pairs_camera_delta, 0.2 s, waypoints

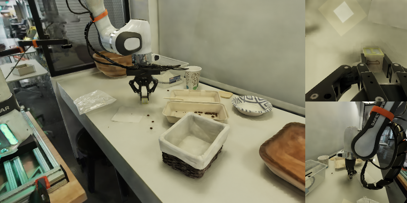R -38 -19 895, 5 89 45, -100 3 5, 30. Camera 413, -5 -89 -45

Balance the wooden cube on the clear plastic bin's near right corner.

position x=-1 y=-15 z=-7 rotation rx=+0.2 ry=+2.5 rz=+1.3 grip=-30
